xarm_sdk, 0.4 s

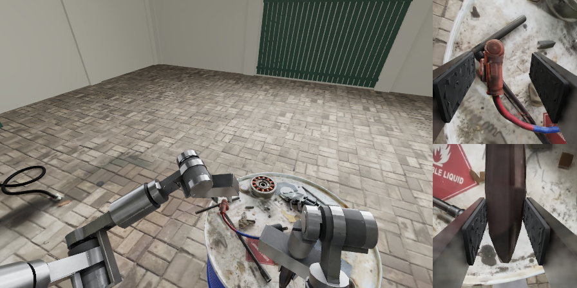R 338 -205 69, 19 -12 -97, -56 -83 -1, 31. L 584 -32 85, 36 -31 -88, -18 -95 26, 47. Base. Camera 55 -2 688, 83 -1 -55, -1 -100 0
right.set_servo_cartesian([337.6, -204.7, 68.8, -179.4, -13.0, -34.1])
right.set_gripper_position(282)
left.set_servo_cartesian([584.2, -32.4, 85.2, 163.3, -23.5, -4.1])
left.set_gripper_position(423)
base.move(0.0, 0.0, 0.0)

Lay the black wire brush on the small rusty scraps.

right.set_servo_cartesian([329.9, -210.2, 65.9, -180.4, -12.3, -35.9])
right.set_gripper_position(0)
left.set_servo_cartesian([584.3, -32.4, 84.9, 163.3, -23.6, -4.1])
left.set_gripper_position(420)
base.move(-0.1, 0.0, 0.0)
